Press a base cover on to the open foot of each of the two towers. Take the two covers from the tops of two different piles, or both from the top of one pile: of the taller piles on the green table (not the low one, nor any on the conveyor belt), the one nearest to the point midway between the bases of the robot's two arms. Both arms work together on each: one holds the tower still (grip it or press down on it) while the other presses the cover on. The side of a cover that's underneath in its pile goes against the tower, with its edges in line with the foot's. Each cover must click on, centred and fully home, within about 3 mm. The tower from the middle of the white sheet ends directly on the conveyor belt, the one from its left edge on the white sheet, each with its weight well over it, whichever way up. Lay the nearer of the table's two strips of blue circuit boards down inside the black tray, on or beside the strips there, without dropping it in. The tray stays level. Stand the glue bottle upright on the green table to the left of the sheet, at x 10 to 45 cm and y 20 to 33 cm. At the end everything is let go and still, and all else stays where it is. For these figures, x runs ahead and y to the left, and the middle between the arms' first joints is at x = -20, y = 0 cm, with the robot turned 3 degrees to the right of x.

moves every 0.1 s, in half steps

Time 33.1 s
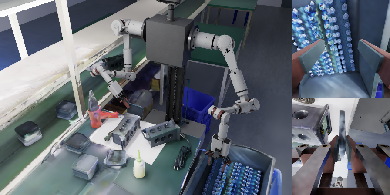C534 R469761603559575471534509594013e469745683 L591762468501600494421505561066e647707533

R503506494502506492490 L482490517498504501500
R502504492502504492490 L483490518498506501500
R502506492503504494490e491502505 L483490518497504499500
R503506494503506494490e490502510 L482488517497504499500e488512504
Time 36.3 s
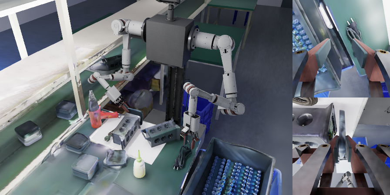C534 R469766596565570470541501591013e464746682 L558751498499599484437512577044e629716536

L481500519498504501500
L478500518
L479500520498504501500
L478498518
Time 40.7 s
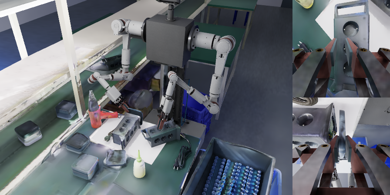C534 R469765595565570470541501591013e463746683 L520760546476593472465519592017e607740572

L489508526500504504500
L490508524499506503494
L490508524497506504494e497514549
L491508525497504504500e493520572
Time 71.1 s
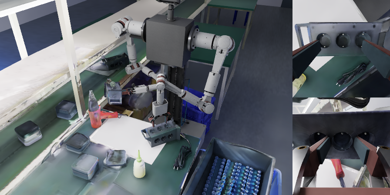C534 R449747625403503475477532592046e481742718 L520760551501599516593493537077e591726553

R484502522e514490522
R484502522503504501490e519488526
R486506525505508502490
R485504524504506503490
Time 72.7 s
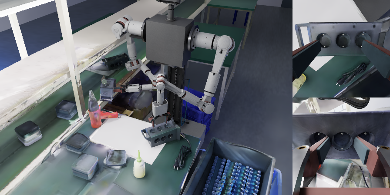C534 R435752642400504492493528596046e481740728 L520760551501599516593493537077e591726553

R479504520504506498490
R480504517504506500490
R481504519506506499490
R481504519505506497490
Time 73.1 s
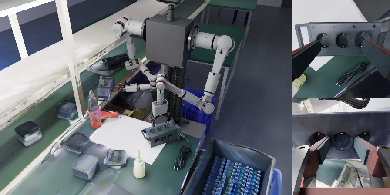C534 R431753646400506497498525597046e480739729 L520760551501599516593493537077e591726553

R482504517504504498490
R481504515504504498490
R479504516504506498490
R477504517505506497490
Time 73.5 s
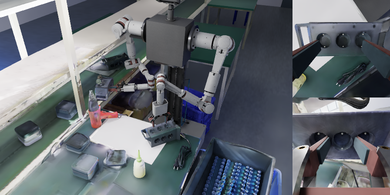C534 R427754650400509501503524597046e479739731 L520760551501599516593493537077e591726553

R477506517505506497490
R480504517505506497490
R480504517505506497490
R477506517504506498490
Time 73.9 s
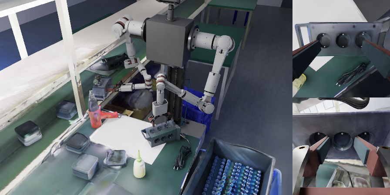C534 R422756654401511506508521597046e478739732 L520760551501599516593493537077e591726553

R480504513504504500490
R481502515505504497490
R479504516504506495490
R476506515505506497490
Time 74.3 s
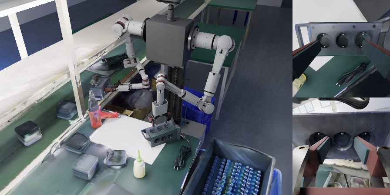C534 R419757657401514509512519597046e477739733 L520760551501599516593493537077e591726553

R476506515507506496490
R476504515505506497490
R478504514505504497490
R479506516504504495490
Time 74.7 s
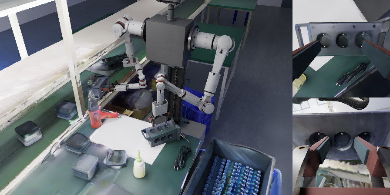C534 R413760661402517514517515597046e475739733 L520760551501599516593493537077e591726553

R481504515504506495490
R478504514505506497490
R475504513505504497490
R475504513506504494490
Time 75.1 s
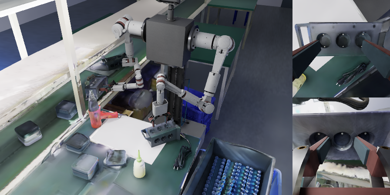C534 R409761664404520519521511597046e474739734 L520760551501599516593493537077e591726553

R476506515504506495490
R476506515504506495490
R475504513506504494490
R475504513505504497490
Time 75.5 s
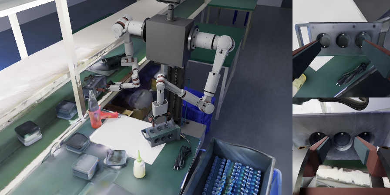C534 R405763666405523523525508596046e472739734 L520760551501599516593493537077e591726553

R480504513505504497490e506498499
R479504511504506495490e508498498
R478506514506506494490
R475506513506504494490
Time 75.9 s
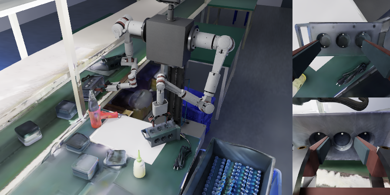C534 R399765669407526528529503595046e472739733 L520760551501599516593493537077e591726553

R475504513504504495490
R475504513506506494490
R475506513506506494490
R475506513504504495490
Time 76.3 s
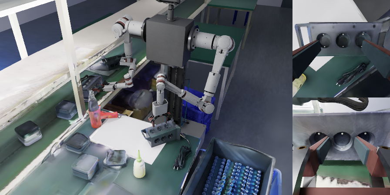C534 R395767672410529532533499594046e470739733 L520760551501599516593493537077e591726553

R479504511504504495490
R482508509504504495490
R486514507
R489514508504502498490
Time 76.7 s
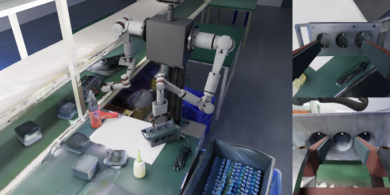C534 R391770674412531535535496593046e469740732 L520760551501599516593493537077e591726553

R489514506505504497490
R491512505
R493508504504500498490
R496508502
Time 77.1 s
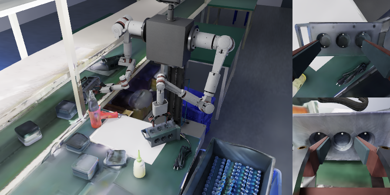C534 R390772675413532537537494593046e468740731 L520760551501599516593493537077e591726553

R500510500
R502510499e512500496
R501508497
R502508499
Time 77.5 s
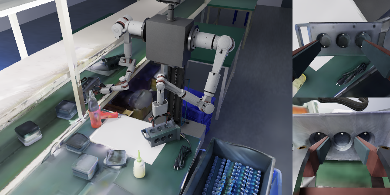C534 R390773675412531537537495593046e469740731 L520760551501599516593493537077e591726553

R502508499
R502508499
R502508499
R502506499
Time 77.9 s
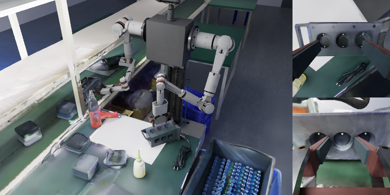C534 R390774675412531537537495593046e469740731 L520760551501599516593493537077e591726553

R502506499
R502506499
R500506500
R500504500
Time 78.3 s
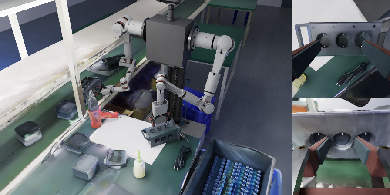C534 R390776675412531537537495593046e470740730 L520760551501599516593493537077e591726553

R502504499
R502506499
R502506499
R500504500
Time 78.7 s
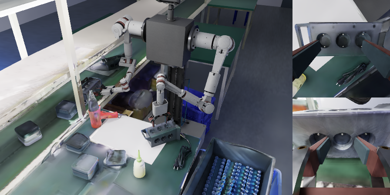C534 R391777675412531537537495593046e470740730 L520760551501599516593493537077e591726553

R500504500
R500504500
R500506500
R502504499
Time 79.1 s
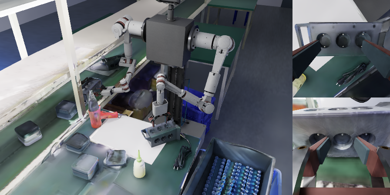C534 R391778675412531537537495593046e470740730 L520760551501599516593493537077e591726553

hold
hold
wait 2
R500500500500500500533 L503512501
R500500500500500500533 L505524504
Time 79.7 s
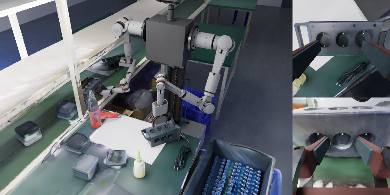C534 R391778674412531537537495593061e470740730 L520761551501599516593493537077e592726553

R500500500500500500526 L506526503
R500500500500500500508 L509526504
R510496497 L506520503
R520492491 L504516503
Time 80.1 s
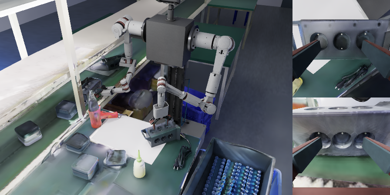C534 R392778674412531537537494593077e471741730 L521766551501599516593493537077e595728554

R524492490 L502516504
R526494489 L502516504
R521494489 L503514501
R517492484496500497500 L503510501
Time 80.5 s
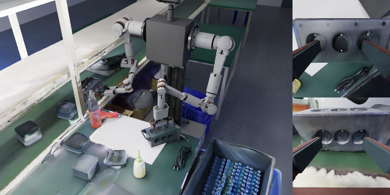C534 R397776672413531537537494593077e473741728 L522768552501599516593493537077e596729554

R515490481494500497500 L501508502
R514490479494500497500 L501508502
R513492477494500497500 L501508502
R513490477495500498500 L501510502
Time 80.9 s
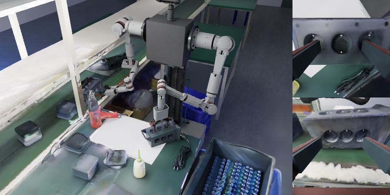C534 R399774668413535536537497593077e475741725 L522770552501599516593493537077e597729555

R516490478495498498500 L501510502
R513492482494498497500 L501508502
R510492481494500497500 L500504500500500500492
R513492477494500497500 L500500500500500500492
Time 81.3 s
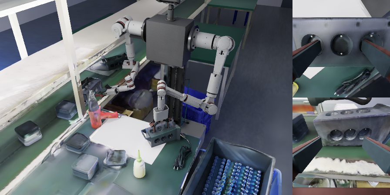C534 R403772663414538533536501593077e477742722 L522771552501599516593493537073e597730555

R512492476494500497500 L500500500500500500494
R513492477492500498500
R513492477492498498500
R513490477494498497500
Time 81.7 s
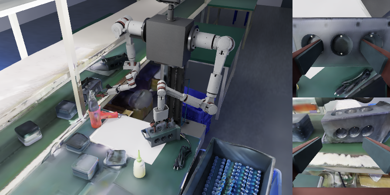C534 R405770658415542530536505593077e479742720 L522771552501599516593493537070e597730555

R512490476494500497500
R509494482494500497500
R509496482494500497500 L500500500500500500490
R511494478494500497500 L500500500500500500490
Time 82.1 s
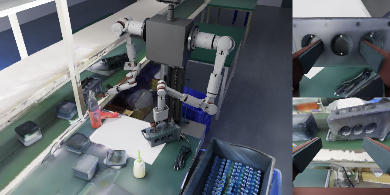C534 R407769654415545528536508593077e480742717 L522771552501599516593493537067e597730555

R514494475492498498500 L500500500500500500493
R514494475492498498500
R513494477494500497500
R512494476492500498500
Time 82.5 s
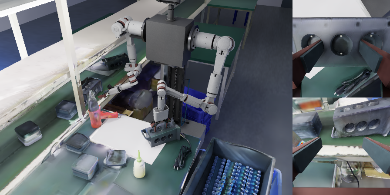C534 R411768648417549525535512593077e482743713 L522771552501599516593493537064e597730555

R512494476491500496500 L500500500500500500506
R509496484494500497500
R510496481495500498500 L500500500500500500490
R512496476492498498500
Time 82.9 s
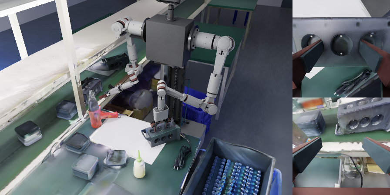C534 R413767643418552522535516592077e483743710 L522771552501599516593493537064e597730555

R511494474492498498500e491506487
R512494476492500498500e486506482
R511494474492500498500
R512496476492500498500
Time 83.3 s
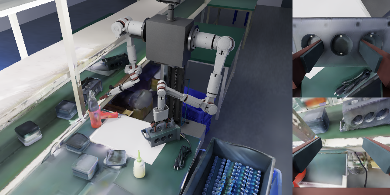C534 R416766638419555518535521591077e482743707 L522771552501599516593493537064e597730555

R512496476491500496500
R509496482494498497500
R508496480493498499500e483506489 L500494500
R510498476492500498500e480508483 L500488500
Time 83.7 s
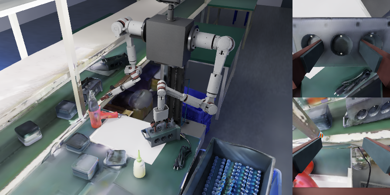C534 R418765633420558514534526590077e482744705 L522771552502599516593493537064e597729555

R508496473492500498500 L500486500
R508496473492498498500 L500486500
R509496475492498498500 L497486499
R512496476492500498500 L497486499
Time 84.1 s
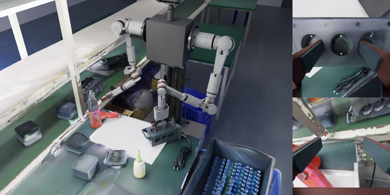C534 R420765628421560510534530589077e481744701 L523769552502599516593492536064e597729555

R511496474492500498500e484506483 L500486500
R508496480492500498500e477506487 L500490500
R505494479493498499500 L495492498502494499490
R507496474492498498500 L489490497504492498490
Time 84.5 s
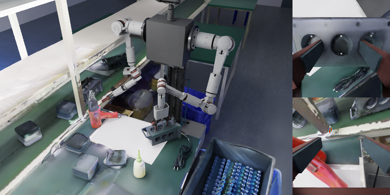C534 R422764623422562506534535587077e479745698 L522767552503598517592491538064e595728555

R507498474492500498500 L486490496504492498490
R507496474492500498500 L488492495504492498490
R508494473491498496500e482504483 L488492495504492500490
R508496473491498496500e475506484 L488492495504490500490
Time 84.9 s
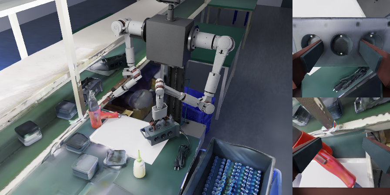C534 R424763617424565501534539585077e478745695 L520766551502598520590489543064e592727554

R504496473490500498500 L488492495504490498490
R504496482493500499500 L491492496502494499490
R503496480495500498500 L489494497502494499490
R504498473492500498500 L486494496504492498490
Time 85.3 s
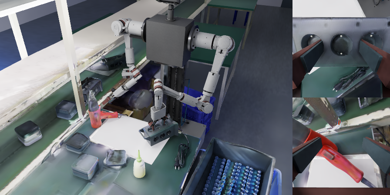C534 R425762613425566497535543583077e477745693 L518765550502598522588487547064e590726554

R504496473492498498500e479504482 L486492494504490498490
R502496474492498498500e475504482 L487492493504490498490
R500494470492500498500 L486492496504490498490
R504496473492500498500 L486494496504490498490
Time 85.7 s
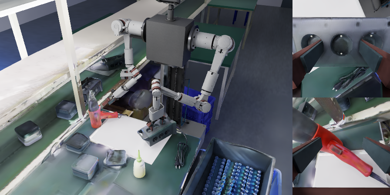C534 R426762606426567493535547581077e474746689 L515763549502597525584485552064e586725554

R504496473491498496500 L486494494504490500490
R501498481494500497500e482502487 L490494494502492499490e499488485
R499496480495500498500e478502484 L491494496502492499490e501488484
R495496473492498498500 L492496493502492499490
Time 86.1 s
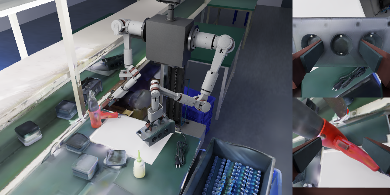C534 R426761600428569488536551578077e472746686 L513762548501596527580483557064e585723552

R497496472491500496500 L489498492502490499490
R498496474492500498500 L487496493502490499490
R497498472492500498500 L488496495502490499490
R498498474494500497500e481500481 L488496495500490500490
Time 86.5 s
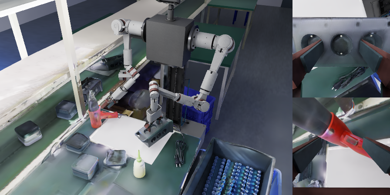C534 R426760595430569484536555575077e471746684 L511762547500596529576482562064e583722552

R498496474494500497500e476500481 L488496495500490500490e501490486
R496496480495500498500 L491496496502492499490e504488482
R496498480494500497500 L494500492500492500490
R493498474493500495500 L490500494500490500490
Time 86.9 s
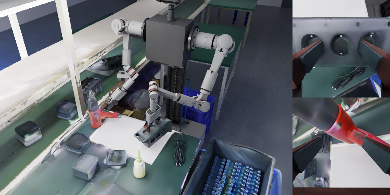C534 R425760589432570480538558572077e468746680 L508762545498596529572481567064e584720550

R490498473493500495500 L491500496499490498490
R491500475492500498500 L489500497497490499490
R491500475492500498500e477500487 L489500497498490501490e504496491
R491500475493500495500e475500484 L491500496500490500490e507494487
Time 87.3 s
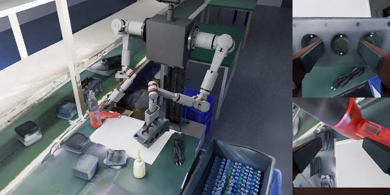C534 R424760583435571475540561569077e466746678 L506762544496596528567482572064e583720550

R488496473494502497500 L492502493499490498490
R492498481496502497500 L493500495498492501490
R491500482495500496500 L495500498498492501490
R490502476493500495500 L493504499497490499490
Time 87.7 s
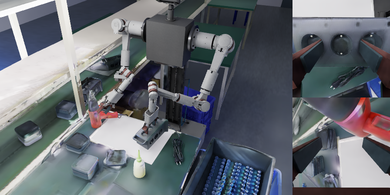C534 R422760578437572472542562566077e464745675 L505763543495597526562483577064e584720550

R488502477494502497500 L493504499497490499490
R488502477494502497500 L494504501497490499490e508498494
R487502475493500495500e480498488 L492504502496490500490e509498491
R485502476494500494500e477498487 L495504498496492500490
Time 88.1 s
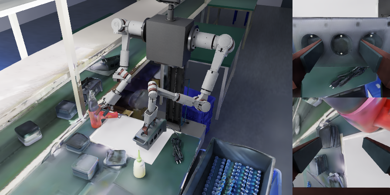C534 R420760573439573469544564563077e461745673 L503764543494597523557485581064e584720549

R483500477494502497500 L495504498497492499490
R491500482 L496502500497492499490
R490504485495502496500 L496504500498492501490
R485506481494502494500 L496506500497492499490
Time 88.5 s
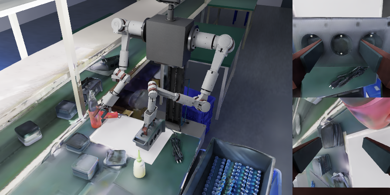C534 R417761569441574467547565560077e459744671 L502765543492598520552487584064e584721550

R484506479495502496500 L495506503496492500490
R484506479495502496500 L493504504496492500490e506500494
R483506480494502494500 L495506503497492499490e505498493
R482504478494502494500 L497506499496492500490
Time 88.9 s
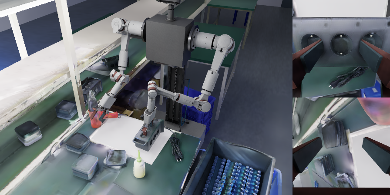C534 R414762564444575464550565557077e458744669 L501766543492598516547489588064e585721550

R484506479495502496500 L496506500496492500490
R488504486495502496500 L496504502497494499490
R488506486497502495500 L496504502
R483508482497502495500 L498506501
